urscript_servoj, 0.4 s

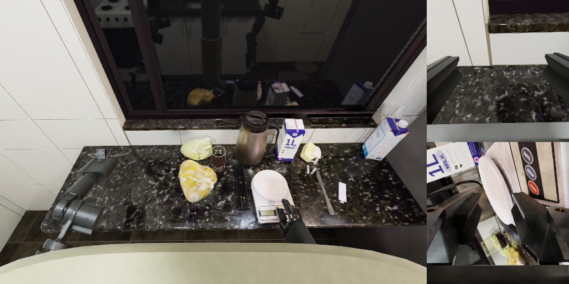R joints -123 77 65 -96 73 -26 43, 445 -262 66, 93 5 -35, -35 30 -89, 32. L joints -80 -94 104 -106 31 34 -26, 652 402 161, 92 3 -40, 3 -100 0, 78. Torso joints 256. Base. Camera 118 -2 807, 66 0 -75, 0 -100 0
servoj([-2.1465, 1.3464, 1.1337, -1.6709, 1.2708, -0.4506, 0.7564]) # right
rq_move(149) # right
servoj([-1.3897, -1.6436, 1.8231, -1.8568, 0.5385, 0.5948, -0.4602]) # left
rq_move(0) # left
set_torso([0.256])
set_base([0.000, 0.000, 0.0000])

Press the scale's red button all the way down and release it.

servoj([-2.1430, 1.3411, 1.1275, -1.6639, 1.2725, -0.4589, 0.7656]) # right
rq_move(151) # right
set_base([0.000, 0.000, 0.0005])
